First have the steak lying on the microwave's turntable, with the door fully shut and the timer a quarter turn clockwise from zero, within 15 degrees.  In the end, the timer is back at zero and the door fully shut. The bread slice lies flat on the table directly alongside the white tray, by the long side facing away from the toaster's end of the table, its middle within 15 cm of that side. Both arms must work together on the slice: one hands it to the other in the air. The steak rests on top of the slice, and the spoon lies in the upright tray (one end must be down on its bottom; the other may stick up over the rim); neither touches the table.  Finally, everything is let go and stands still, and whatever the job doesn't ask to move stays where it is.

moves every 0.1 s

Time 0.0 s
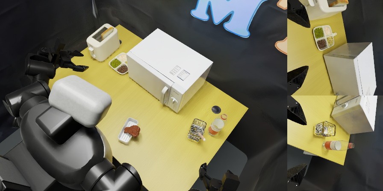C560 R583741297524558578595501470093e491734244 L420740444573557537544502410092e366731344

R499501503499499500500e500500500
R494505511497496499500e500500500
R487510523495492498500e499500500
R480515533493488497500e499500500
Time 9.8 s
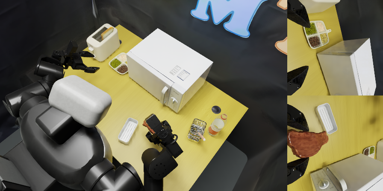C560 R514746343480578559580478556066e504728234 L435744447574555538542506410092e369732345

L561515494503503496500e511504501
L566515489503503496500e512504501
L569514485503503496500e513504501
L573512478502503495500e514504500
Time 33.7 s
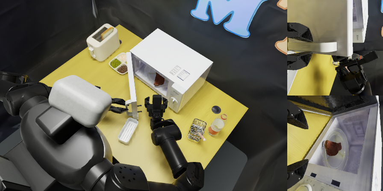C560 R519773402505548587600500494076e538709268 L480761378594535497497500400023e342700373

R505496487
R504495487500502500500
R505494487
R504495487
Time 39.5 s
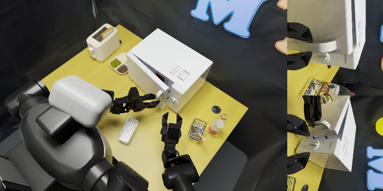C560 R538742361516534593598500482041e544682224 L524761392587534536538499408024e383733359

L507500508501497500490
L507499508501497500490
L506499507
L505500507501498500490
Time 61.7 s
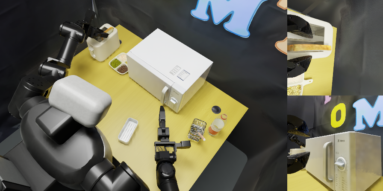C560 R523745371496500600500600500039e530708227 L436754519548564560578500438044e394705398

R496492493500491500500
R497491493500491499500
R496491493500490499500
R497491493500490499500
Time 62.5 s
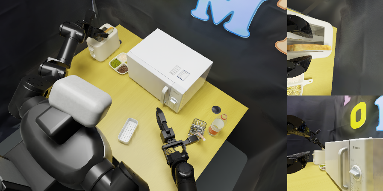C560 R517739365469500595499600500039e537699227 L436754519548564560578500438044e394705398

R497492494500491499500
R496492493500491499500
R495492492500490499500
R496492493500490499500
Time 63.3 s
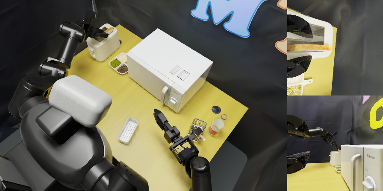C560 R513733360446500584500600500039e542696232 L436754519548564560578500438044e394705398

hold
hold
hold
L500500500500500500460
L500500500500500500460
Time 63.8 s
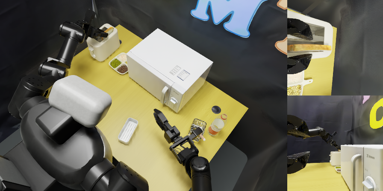C560 R513733360446500584500600500039e542696232 L436754519548564560578500438025e394705398

L500500500500500500466
L500500500500500500485
L499500500500500500491
L499500500500500500491
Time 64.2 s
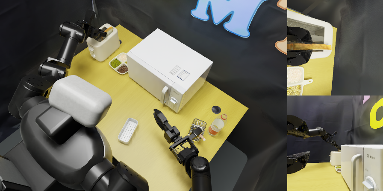C560 R513733360446500584500600500039e542696232 L436754519548564560578500438010e394705398

L500500500500500500491
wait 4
L500487500
L500475500
L500463502
L499461502
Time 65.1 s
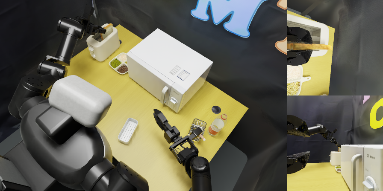C560 R513733360446500584500600500039e542696232 L436745519548565560578499438010e393703400

L500461502
L500462502
L500466498500500499491
L499471494499500499491
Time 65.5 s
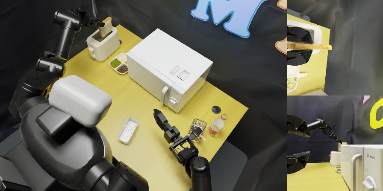C560 R513733360446500584500600500039e542696232 L436732518548565559579498438009e392699402

L499474487498501498491
L499474481497501496491
L498471474495501495491
L497468468494502494491
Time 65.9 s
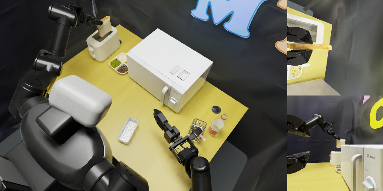C560 R513733360446500584500600500039e542696232 L436721508553566553577489437009e389698402

L497468470495502494491
L496472473496501495491
L498484486498500497491
L498494497
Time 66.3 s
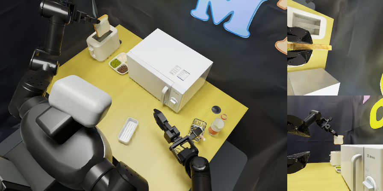C560 R513733360446500584500600500039e542696232 L434713500558565550575481437009e385697402

hold
L503500498e497499500
L504501498e491497500
Le488496500
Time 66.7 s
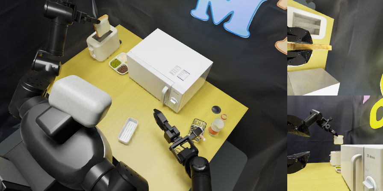C560 R513733360446500584500600500039e542696232 L435713500558565550575481437009e388698402

Le488496500
Le489496500
Le489496500
Le489496500
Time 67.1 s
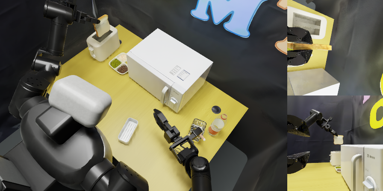C560 R513733360446500584500600500039e542696232 L434713500558565550575481437009e388698402

Le488496500
Le488496500
Le488496500
Le488496500
L501501498500501500491e500501499
L504501495501504500491e495503497
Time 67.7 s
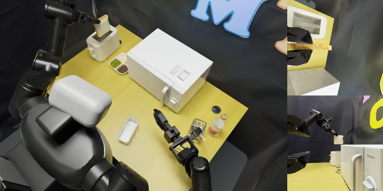C560 R513733360446500584500600500039e542696232 L435713499559565549574481436009e387698402

L508502490503508500491e487506494
L509502484504512499491e480509491
L511502477505514499491e475509489
L515502469505517498491e471509487
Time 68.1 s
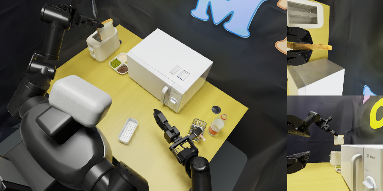C560 R513733360446500584500600500039e542696232 L442713490569560539560482422009e380701398

L518500463505519498491e469507486
L519499456505520498491e468504485
L521498449505520498491e468502485
L520498445503520497491e469499485
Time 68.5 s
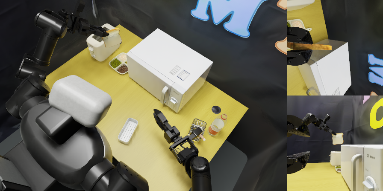C560 R513733360446500584500600500039e542696232 L452712470582554520533485407009e368703393

L519497443502519497491e472497487
L516497447501517498491e476496489
L514497452501514498491e480495491
L510497462500511498491e485496493
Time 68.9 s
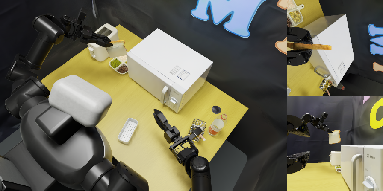C560 R513733360446500584500600500039e542696232 L459711449587550500509484402009e359702389

L504499478500506499491e491497496
L501499492e496498498
hold
hold
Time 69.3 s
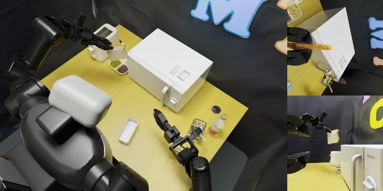C560 R513733360446500584500600500039e542696232 L460711445587550497506484401009e357702388

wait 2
L502501498e499500499
L507506492497501498491e500503497
L513513483494502496491e502508495
L520521475490502495492e503513491
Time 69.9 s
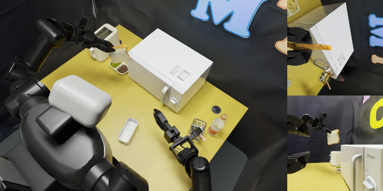C560 R513733360446500584500600500039e542696232 L463712442588547495504481402009e357703387

L525525467487502494492e504516489
L528526462484501493492e504519485
L530526456481500492492e504521482
L530524452479499491492e504523478
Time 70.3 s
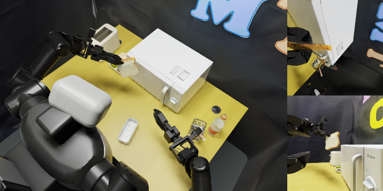C560 R513733360446500584500600500039e542696232 L476722424593533484499456410009e359711380

L529522451477498491492e504523475
L528519450475497491492e504522473
L526516451473496493492e504521471
L523514454471495494492e504520470
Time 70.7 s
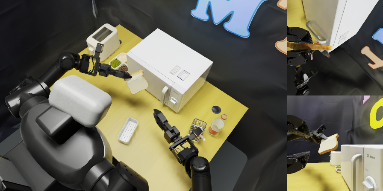C560 R513733360446500584500600500039e542696232 L487728405597514481497427432009e360719369

L520510458470495495492e504518469
L516511461470495497492e504516469
L513510465472495499492e503514469
L511510468473496500492e503512471
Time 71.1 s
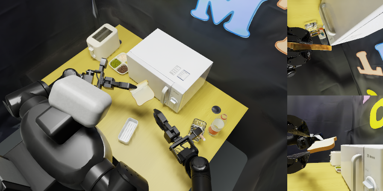C560 R513733360446500584500600500039e542696232 L493731390599504485498406467009e362725358

L509507471475497500491e503509473
L507507475478498500492e502507477
L505506480482499500492e502505481
L504505485487499501491e502504485
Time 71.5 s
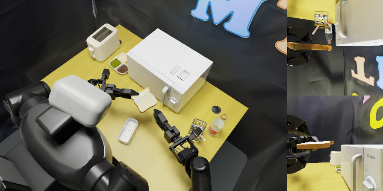C560 R513733360446500584500600500039e542696232 L496733382599500487500400495009e362728349

L502504492492499501492e501502491
L501501495497500500492e500501496
hold
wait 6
R498501504
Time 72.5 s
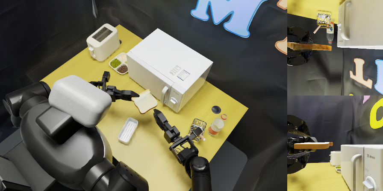C560 R513733360446500584500600500039e542696232 L496733380599500488500400500009e363729347

R496501507
R495501508
R496501508
R496501508
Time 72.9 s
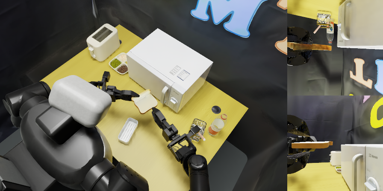C560 R511734363446500584500600500039e541698234 L496733380599500488500400500009e363729347

R498500505
R499500504
R498501505
R498501506
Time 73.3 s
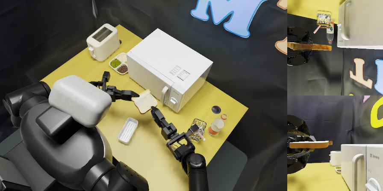C560 R510734364446500584500600500039e541699235 L496733380599500488500400500009e363729347

R498501506
R499500505
R498500504
R498501504
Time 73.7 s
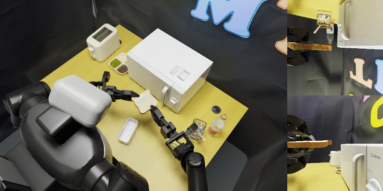C560 R509734366446500584500600500039e541700236 L496733380599500488500400500009e363729347

R498500505
R498500505
R500500504
R499500503
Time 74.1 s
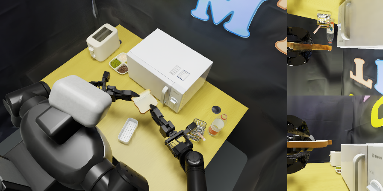C560 R508735367446500584500600500039e541701237 L496733380599500488500400500009e363729347

R499501504
R498500504
R498500504
R499500505
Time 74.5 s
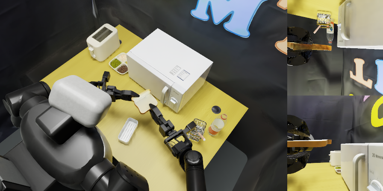C560 R507735368446500584500600500039e540702238 L496733380599500488500400500009e363729347

R499500504
hold
hold
hold
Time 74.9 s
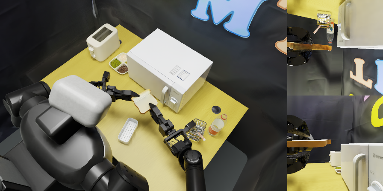C560 R507735369446500584500600500039e540702238 L496733380599500488500400500009e363729347

R500500500500500500461
R500500500500500500461
R500500500500500500471
R500498500501500501491
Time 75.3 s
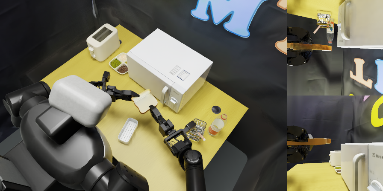C560 R507735369446500584500600500007e540702238 L496733380599500488500400500009e363729347

R500499500500500500494
R500499500500500500494
R500499500500500500494
hold
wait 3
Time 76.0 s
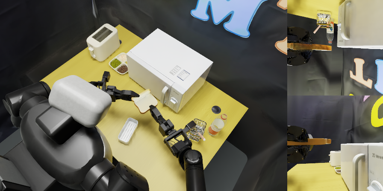C560 R507735369446500584500600500006e540702238 L496733380599500488500400500009e363729347

L500500500500500500536
L500500500500500500536
R500502500500500500495 L500499500500500499530
R500502500500500500495 L500498501500500499512
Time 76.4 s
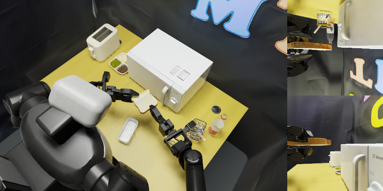C560 R507735369446500584500600500005e540702238 L496734380599500487500400500043e362729347

R500501500500500500495
hold
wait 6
L496500500
L492500501
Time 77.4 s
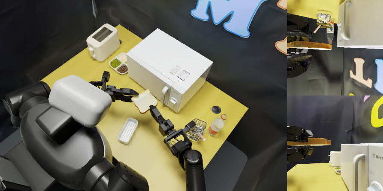C560 R507735369446500584500600500005e540702238 L495733380599499488499400500044e362728347

L490501501
L491500501
L492500500
L493500500
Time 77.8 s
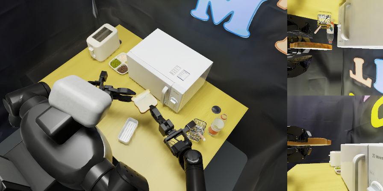C560 R507735369446500584500600500005e540702238 L492734381599500488500400500044e360727347

L494500499
L495499500
L495499500
L495499500
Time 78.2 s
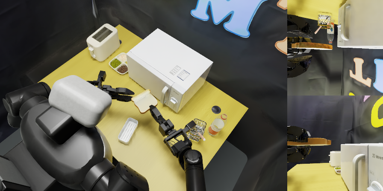C560 R507735369446500584500600500005e540702238 L490733381599500488500400500044e358726347

L495500499
L495500499
L495500500
L495499500
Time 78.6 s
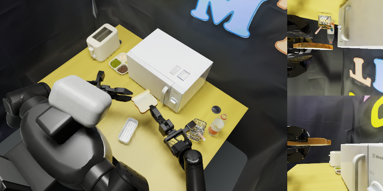C560 R507735369446500584500600500005e540702238 L488734381599500488500400500044e357725347

L495499500
L495500499
L495500499
L495500500
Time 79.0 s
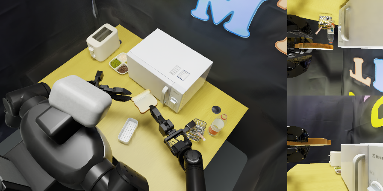C560 R507735369446500584500600500005e540702238 L486734381599500488500400500044e356725346

L495500500
L497500500
hold
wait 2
R500510495499498498495e500500500
